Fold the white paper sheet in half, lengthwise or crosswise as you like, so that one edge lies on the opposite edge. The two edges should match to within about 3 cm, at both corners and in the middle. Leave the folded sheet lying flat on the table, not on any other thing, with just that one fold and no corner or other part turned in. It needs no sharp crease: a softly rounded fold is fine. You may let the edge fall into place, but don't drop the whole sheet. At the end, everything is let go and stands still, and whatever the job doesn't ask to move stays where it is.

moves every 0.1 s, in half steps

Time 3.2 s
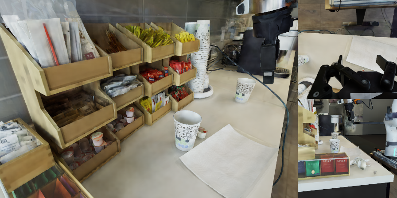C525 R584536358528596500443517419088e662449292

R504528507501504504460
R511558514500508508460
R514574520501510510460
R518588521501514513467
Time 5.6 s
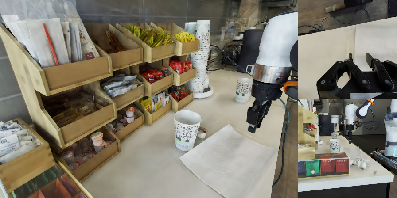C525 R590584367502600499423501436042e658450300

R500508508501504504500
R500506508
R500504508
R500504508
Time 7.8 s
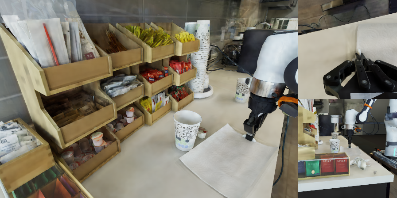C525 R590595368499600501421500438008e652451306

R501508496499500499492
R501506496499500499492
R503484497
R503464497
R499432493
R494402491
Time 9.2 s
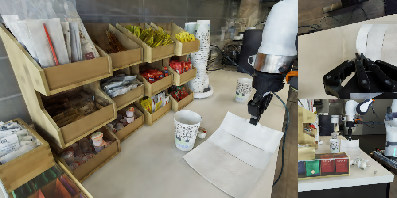C525 R587576365500600500422500438008e662449295

R497490500
R499494501
hold
hold
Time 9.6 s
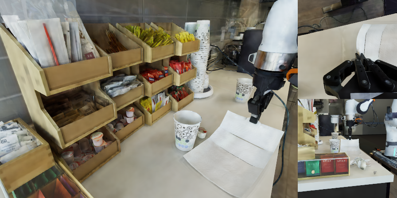C525 R587574365500600500421500438008e663449294

hold
R478468483
R454436464
R424414443
R406408427
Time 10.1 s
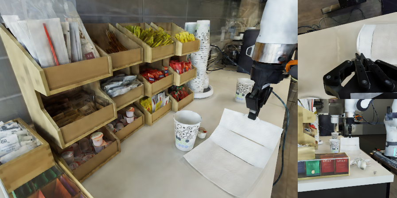C525 R582569361500600499421500438008e664449293

R407434426
R414464430
R421488440
R426512444
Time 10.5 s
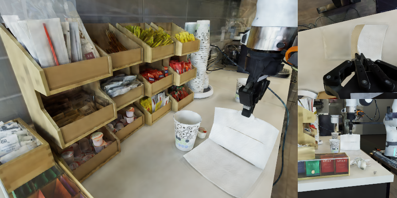C525 R569559350499600501422500438008e664449290

R423528447
R418540448
R437536467
R435546471
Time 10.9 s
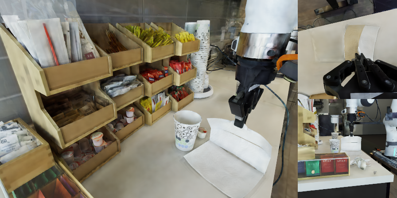C525 R559562340501600500422501438008e658449293

R432554471
R425562464
R439550473
R441558474
